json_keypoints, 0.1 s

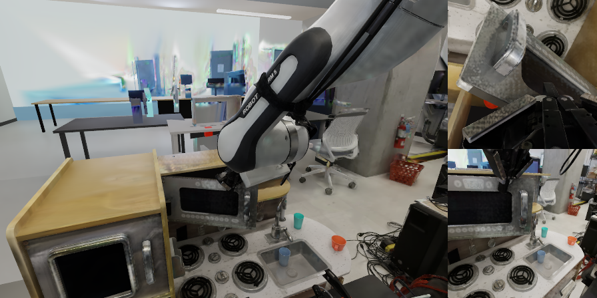R 555 120 385, 38 11 -92, -29 96 -1, 0. Camera 6 306 720, 90 -27 -33, -29 -96 0
{"arm": {"points": [509.1, 106.4, 494.9, 557.6, 110.1, 384.7, 551.7, 129.3, 384.6]}}

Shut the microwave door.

{"arm": {"points": [547.9, 96.4, 493.4, 601.0, 97.3, 385.3, 596.8, 116.8, 385.2]}}
